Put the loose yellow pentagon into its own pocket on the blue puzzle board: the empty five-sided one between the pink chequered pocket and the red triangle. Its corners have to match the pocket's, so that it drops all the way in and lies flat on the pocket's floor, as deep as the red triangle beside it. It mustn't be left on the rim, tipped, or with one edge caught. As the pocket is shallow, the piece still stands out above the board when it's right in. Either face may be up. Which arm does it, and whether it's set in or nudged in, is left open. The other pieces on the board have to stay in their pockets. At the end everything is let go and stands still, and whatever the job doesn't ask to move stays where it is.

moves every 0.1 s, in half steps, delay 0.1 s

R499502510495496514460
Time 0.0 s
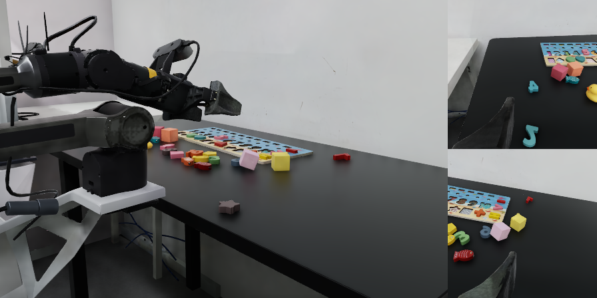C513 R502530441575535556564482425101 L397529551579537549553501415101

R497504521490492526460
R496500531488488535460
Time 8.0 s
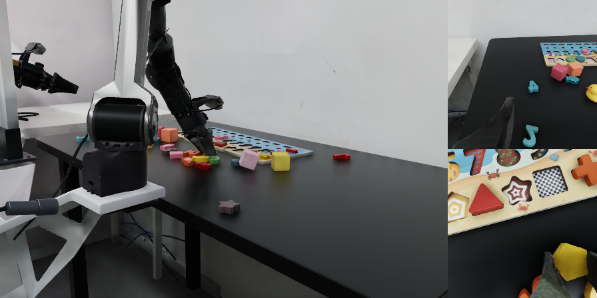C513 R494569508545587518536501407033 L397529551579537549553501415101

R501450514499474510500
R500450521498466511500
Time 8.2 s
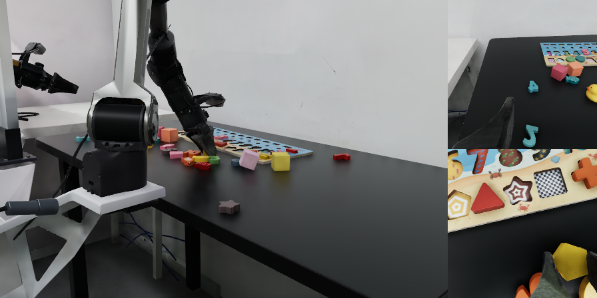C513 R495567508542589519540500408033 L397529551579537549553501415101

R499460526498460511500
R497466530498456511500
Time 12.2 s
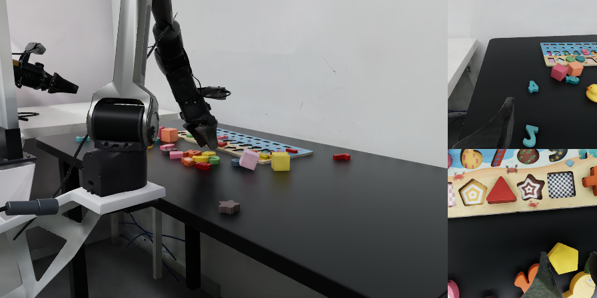C513 R494564508536591521551500414041 L397529551579537549553501415101

R497504497503508497500
R499504499
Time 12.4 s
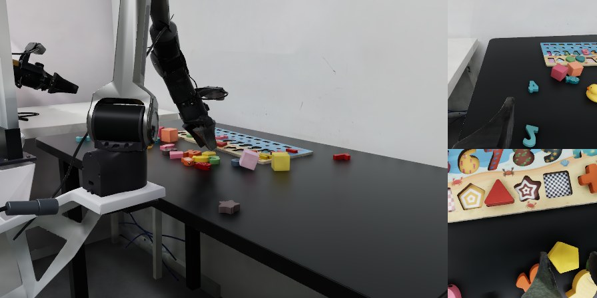C513 R493564508538590522547501412041 L397529551579537549553501415101

hold
hold
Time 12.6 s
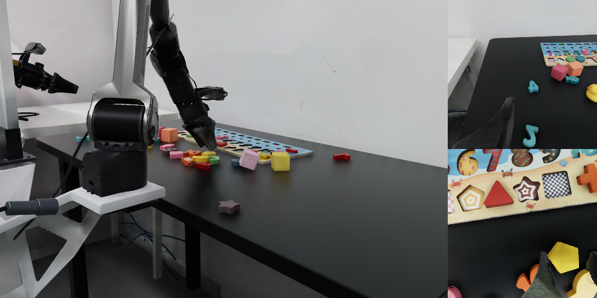C513 R493564508538590522546502411041 L397529551579537549553501415101

hold
hold
hold
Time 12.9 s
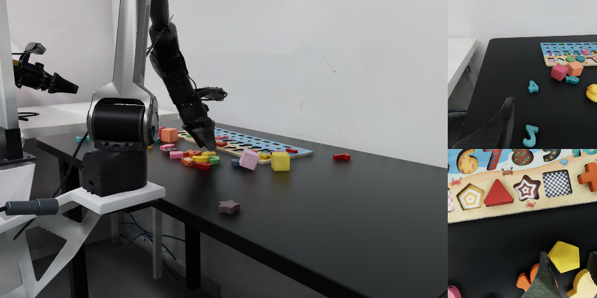C513 R493564508538590521547501412041 L397529551579537549553501415101

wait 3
R503506503
R506512503
R507516504
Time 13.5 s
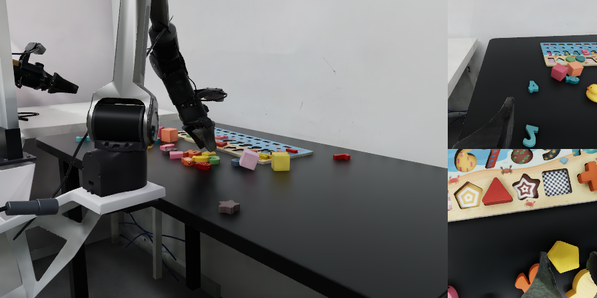C513 R493565507539590521547500412041 L397529551579537549553501415101

R504516504
R503516505
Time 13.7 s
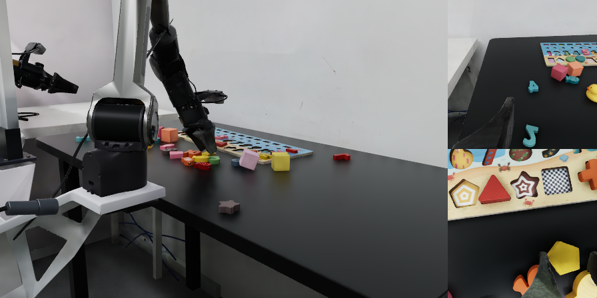C513 R494567507539590520547499412041 L397529551579537549553501415101

R503518505
R502514504
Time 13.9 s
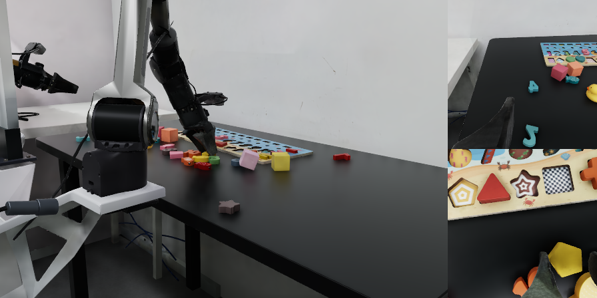C513 R494568507539590520547499412041 L397529551579537549553501415101

R503508503
R501504501
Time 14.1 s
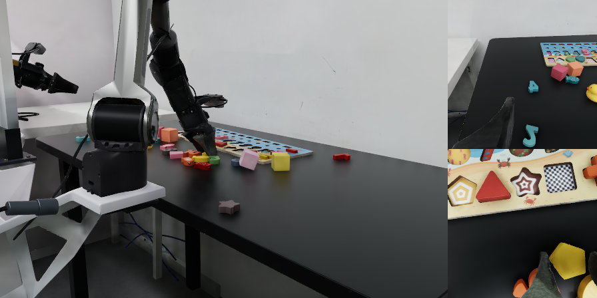C513 R494569508539590520547499412041 L397529551579537549553501415101

hold
hold
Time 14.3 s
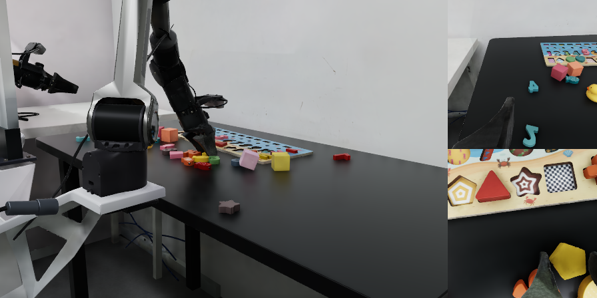C513 R494569508539590520547499412041 L397529551579537549553501415101

hold
hold
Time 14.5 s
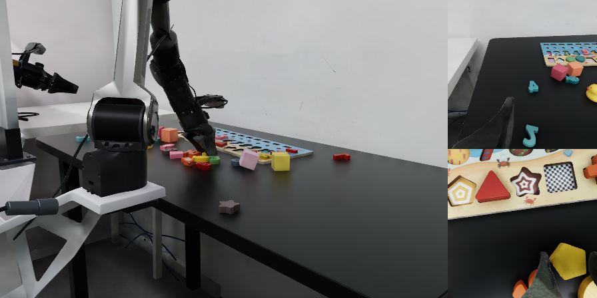C513 R494569508539590520547499412041 L397529551579537549553501415101

hold
hold
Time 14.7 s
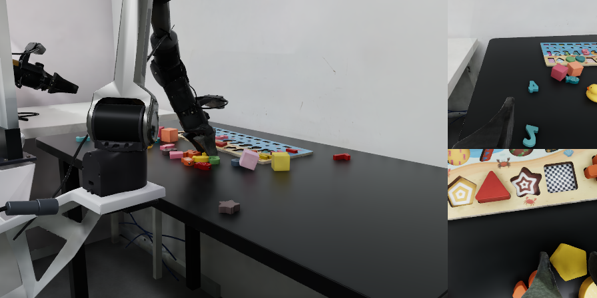C513 R494569508539590521547500412041 L397529551579537549553501415101

hold
hold
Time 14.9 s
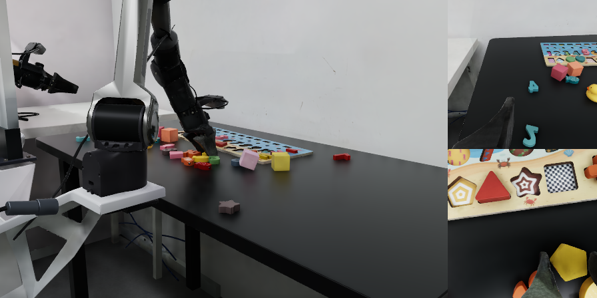C513 R494569508539590521547500412041 L397529551579537549553501415101

R501502501
R503504503
R503502503
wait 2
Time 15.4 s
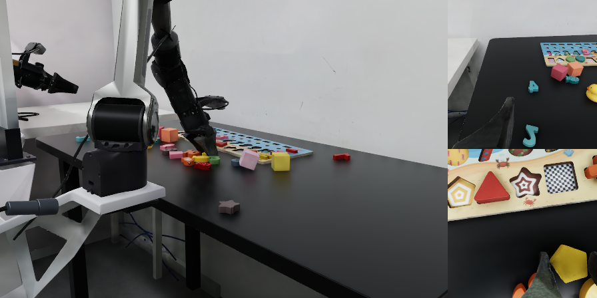C513 R494570508538590521547500412041 L397529551579537549553501415101

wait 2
R500500503501500499495
R500500503501500499495
R499500501500500500492
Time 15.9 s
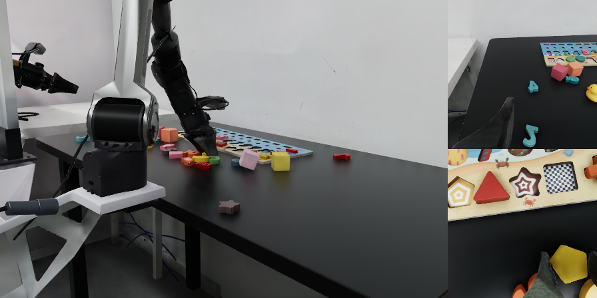C513 R494570508539590521547500412038 L397529551579537549553501415101

R499500501500500500492
R497498503500500500492
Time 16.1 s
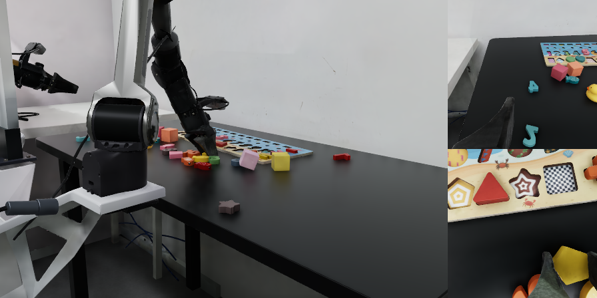C513 R495570508539590521547500412034 L397529551579537549553501415101

R497498503501502501492
R499498501500500500495
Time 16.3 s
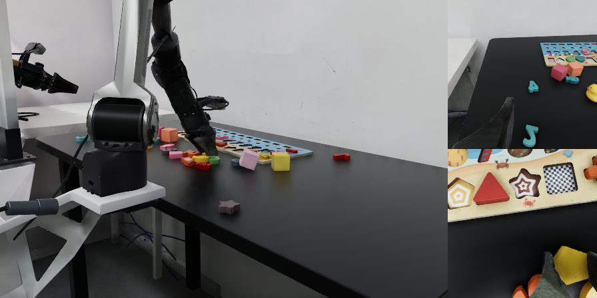C513 R495570508539590521547500412033 L397529551579537549553501415101

R499500501501500501495
R499500501501500501506
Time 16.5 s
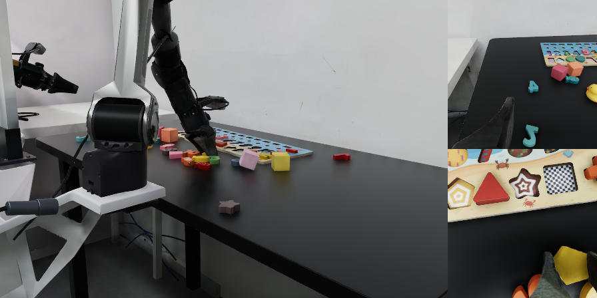C513 R495570508539590521547500412033 L397529551579537549553501415101

hold
hold
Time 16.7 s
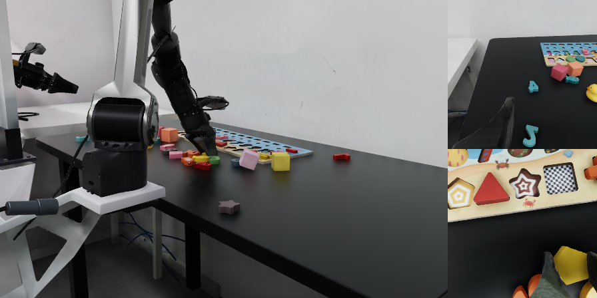C513 R494570508539590521547500412033 L397529551579537549553501415101

hold
R499480504499490501500
R499462507500480503500
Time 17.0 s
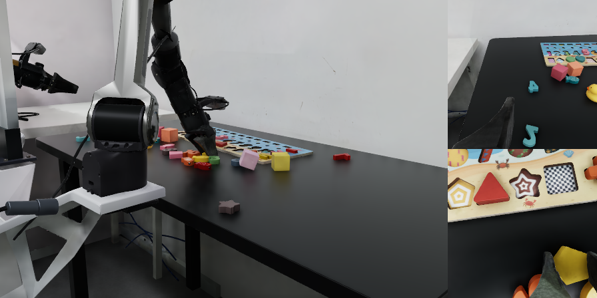C513 R494570508539590521547500412033 L397529551579537549553501415101

R499452513497468506500
R502450518496462504500
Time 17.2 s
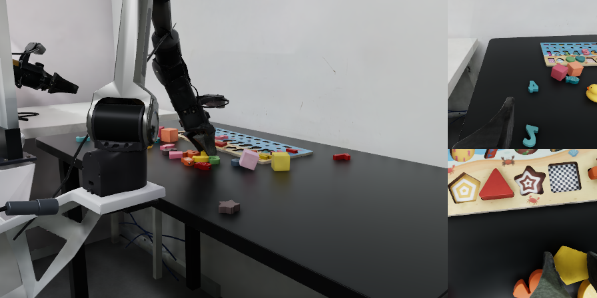C513 R494568508536591522552500415033 L397529551579537549553501415101

R504456525496458504500
R504462528497456503500
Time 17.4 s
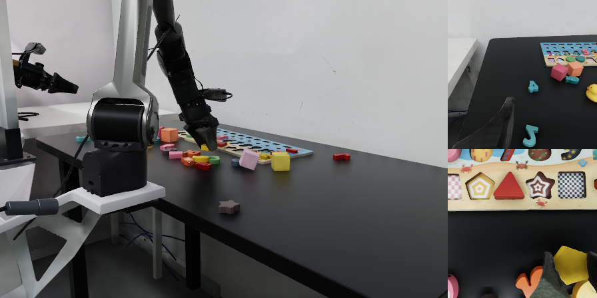C513 R494565510531592524561500421033 L397529551579537549553501415101

R503468532497456503500
R505472537500454503500
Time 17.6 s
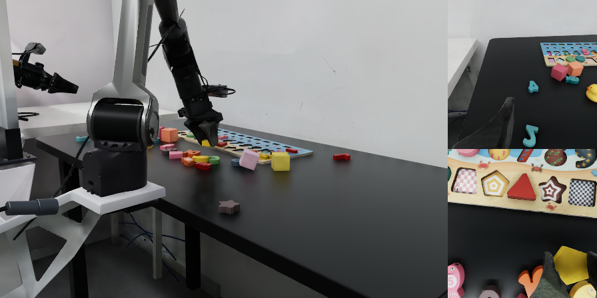C513 R494563512527593526570500428033 L397529551579537549553501415101

R502476540500454503500
R504484538500452503500
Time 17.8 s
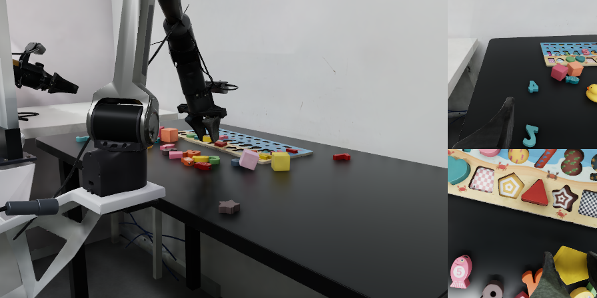C513 R494560516522593529578501438033 L397529551579537549553501415101

R502494540501452501500
R502500537501452501500
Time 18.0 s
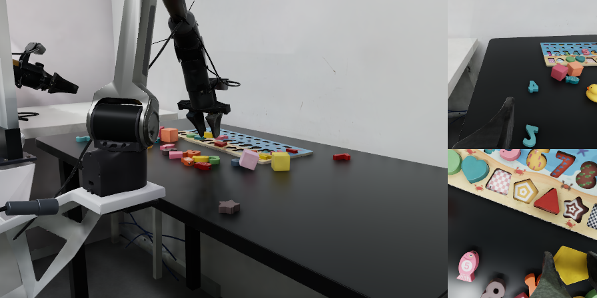C513 R494559519517593532586502449033 L397529551579537549553501415101

R504502538503454500500
R504502538504454498500
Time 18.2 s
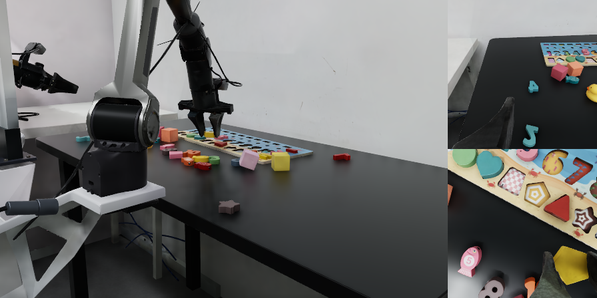C513 R494560522511593534592503461033 L397529551579537549553501415101

R503500527504470498500
R503500524505472497500
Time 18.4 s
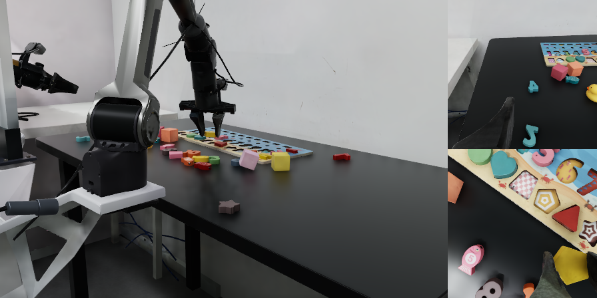C513 R494560525507593536596504472033 L397529551579537549553501415101

R503500524507474498500
R504500525507472498500
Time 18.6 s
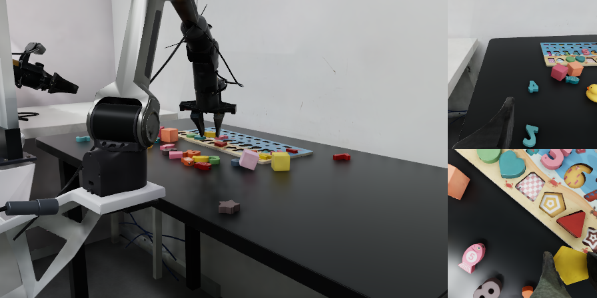C513 R494560527505593537598504479033 L397529551579537549553501415101

R504498520506480500500
R504498517505482497500
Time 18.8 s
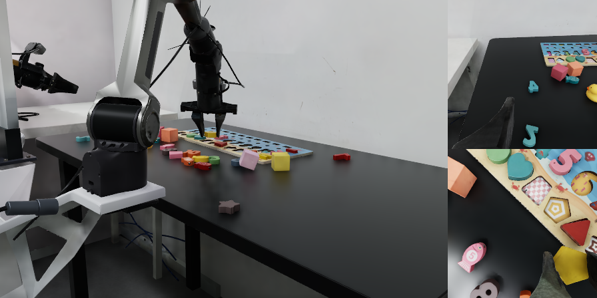C513 R494561529501592539599504486033 L397529551579537549553501415101

R504500517505482497500
R505500518505480497500
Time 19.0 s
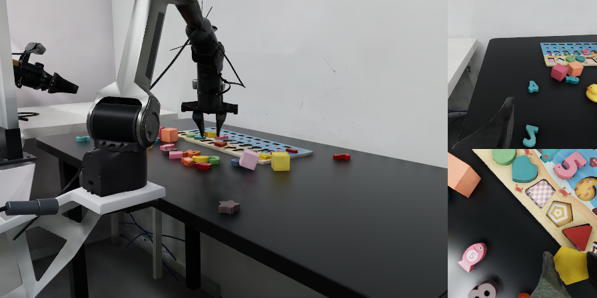C513 R493561530500592540600504491033 L397529551579537549553501415101

R505500521508478497500
R505498515505486497500
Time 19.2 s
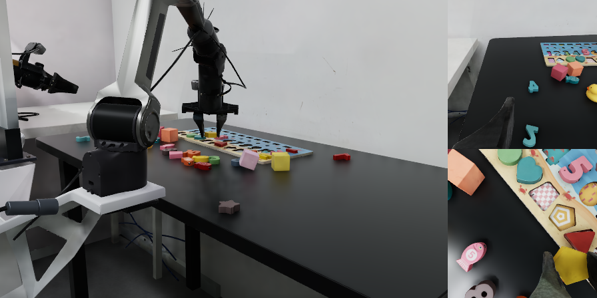C513 R493561531498591541600504497033 L397529551579537549553501415101

R505498510504492498500
R505496507
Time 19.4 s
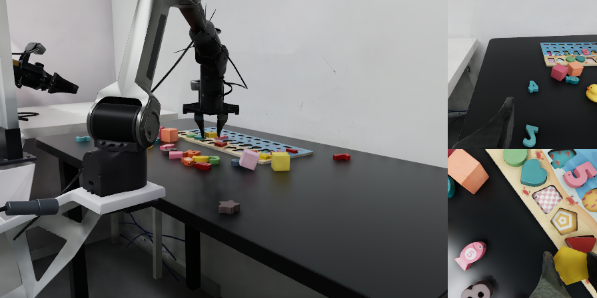C513 R493561533496591542600503502033 L397529551579537549553501415101

R504496504
R503496503
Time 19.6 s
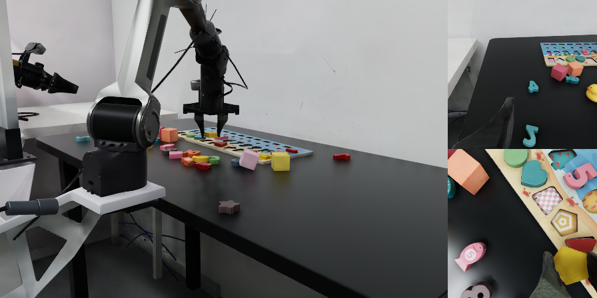C513 R493561533496591542600503502033 L397529551579537549553501415101

R504496501
R504496501
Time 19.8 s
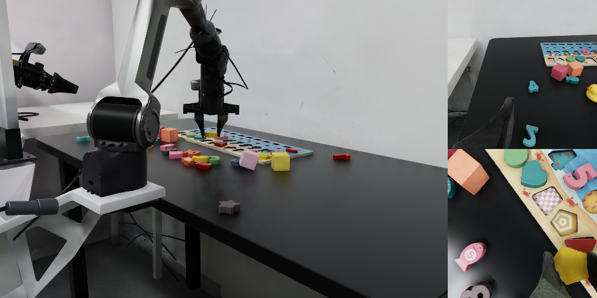C513 R494561533496591542600503502033 L397529551579537549553501415101

R503496503
R503498503
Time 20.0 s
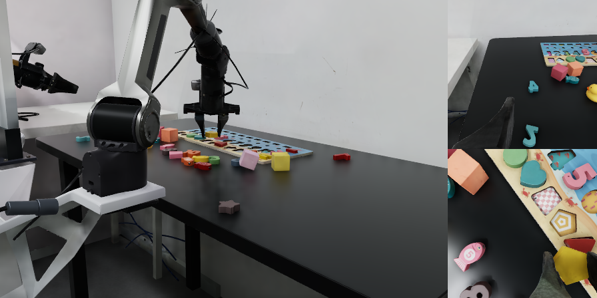C513 R494561533496591542600503502033 L397529551579537549553501415101

R501498501
hold
